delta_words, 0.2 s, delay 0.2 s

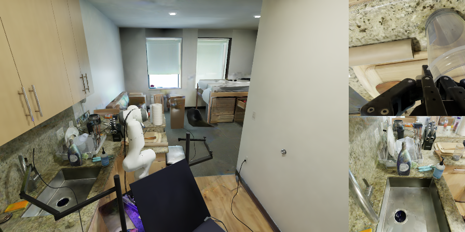R -392 855 1627, 7 89 45, -99 0 15, 8. Camera 1156, 0 34 94, 100 0 0

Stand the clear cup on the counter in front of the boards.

R near 2 tipaway 0 open 39
